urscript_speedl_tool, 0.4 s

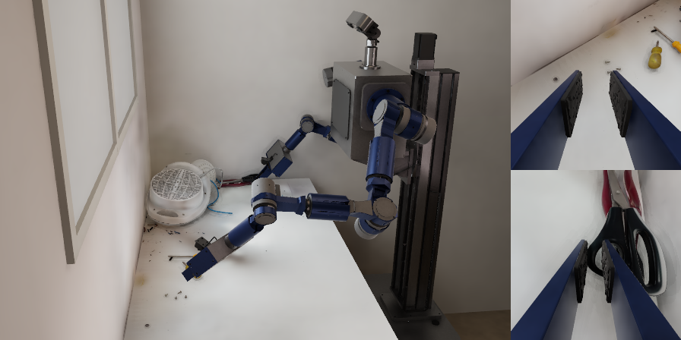R 13 826 2137, -63 77 6, -12 -18 98, 13. L -160 727 1239, -60 70 40, 55 0 84, 26. Camera 858, 0 34 94, 100 0 0

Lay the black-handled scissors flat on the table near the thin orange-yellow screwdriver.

speedl(in_tool([-0.036, -0.006, -0.035, 0.00, 0.00, 0.00]), a=5) # right
rq_move(255) # right
speedl(in_tool([0.000, 0.000, 0.000, 0.00, 0.00, 0.00]), a=5) # left
rq_move(178) # left
